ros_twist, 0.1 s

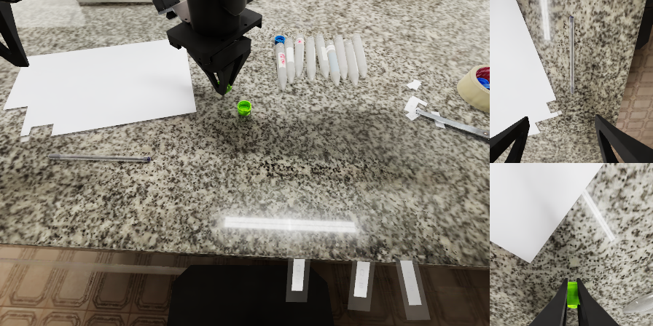R 489 61 29, -1 0 -100, 78 -63 0, 9. L 388 265 119, 1 0 -100, -100 3 -1, 69. Base. Camera 220 27 258, 50 0 -87, 1 -100 1

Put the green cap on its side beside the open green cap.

right_twist: {linear: {x: 0.001, y: -0.002, z: -0.017}, angular: {x: 0.00, y: 0.00, z: 0.00}}
right_gripper: {position: 0.000}
left_twist: {linear: {x: 0.000, y: 0.000, z: 0.000}, angular: {x: 0.00, y: 0.00, z: 0.00}}
left_gripper: {position: 0.070}
cmd_vel: {linear: {x: 0.000, y: 0.000}, angular: {z: 0.00}}
